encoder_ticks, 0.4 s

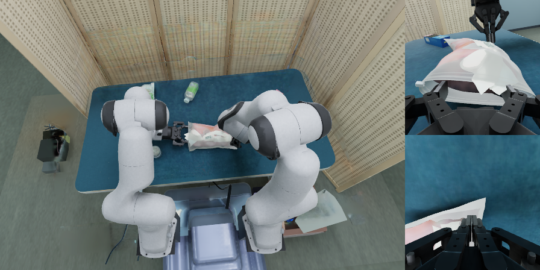R joints 14 11 0 -152 50 160 11, 392 -147 45, 0 27 -96, -100 -2 0, 1. L joints -7 42 16 -126 -85 93 130, 457 89 40, 1 -97 -25, -99 3 -14, 76. Camera -169 15 1194, 47 0 -88, -3 -100 -2
2208,2169,2053,313,2612,3872,2171,1,1966,2523,2224,616,1077,3107,3532,76

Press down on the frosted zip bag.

2210,2176,2053,315,2609,3874,2174,0,1959,2522,2221,620,1076,3114,3498,76
